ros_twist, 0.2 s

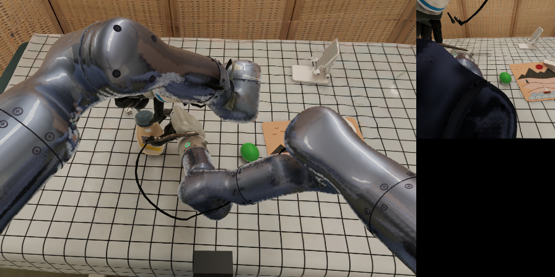R 440 162 74, 4 93 -37, 99 -8 -7, 37, tips -14 97 116, -32 129 141, -36 80 97, -44 81 71, -62 81 66. L 439 169 149, -3 2 -100, 70 72 0, 43, tips 1 93 124, 19 128 147, 22 76 85, 36 79 71, 53 80 66. Camera 8 -1 699, 56 4 -83, 5 -100 -1

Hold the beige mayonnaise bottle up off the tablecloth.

right_twist: {linear: {x: 0.000, y: 0.000, z: 0.000}, angular: {x: 0.00, y: 0.00, z: 0.00}}
right_gripper: {position: 0.000}
right_thumb: {thumb_x: 0.000, thumb_y: 0.000, thumb_z: 0.000}
right_index: {index_x: 0.000, index_y: 0.000, index_z: 0.000}
right_middle: {middle_x: 0.000, middle_y: 0.000, middle_z: 0.000}
right_ring: {ring_x: 0.000, ring_y: 0.000, ring_z: 0.000}
right_little: {little_x: 0.000, little_y: 0.000, little_z: 0.000}
left_twist: {linear: {x: -0.002, y: 0.000, z: -0.015}, angular: {x: 0.00, y: 0.00, z: 0.00}}
left_gripper: {position: 0.000}
left_thumb: {thumb_x: 0.000, thumb_y: 0.000, thumb_z: 0.000}
left_index: {index_x: 0.000, index_y: 0.000, index_z: 0.000}
left_middle: {middle_x: 0.000, middle_y: 0.000, middle_z: 0.000}
left_ring: {ring_x: 0.000, ring_y: 0.000, ring_z: 0.000}
left_little: {little_x: 0.000, little_y: 0.000, little_z: 0.000}
